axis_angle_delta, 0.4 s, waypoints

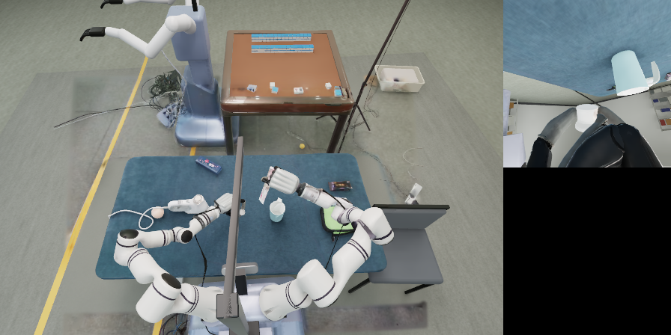R 446 -120 352, 44 50 -75, 2 83 56, 14, tips -14 99 112, -31 114 141, -28 70 86, -43 79 73, -62 80 69. L 394 10 147, -33 -73 -60, 85 -50 14, 23, tips 17 95 115, 43 114 142, 33 79 77, 44 85 63, 57 82 49. Camera -139 -34 1310, 56 -1 -83, -4 -100 -1

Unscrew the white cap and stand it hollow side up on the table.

right position: 0.1 -1.6 -3.6; rotation: -0.62 -0.67 -0.41 19.5; gripper: 0.0; thumb: 0.0 0.0 0.0; index: 0.0 0.0 0.0; middle: 0.0 0.0 0.0
left position: -3.0 1.1 -7.5; rotation: 0.16 0.97 0.21 7.0; gripper: 0.7; thumb: 0.0 0.0 0.0; index: 0.0 0.0 0.0
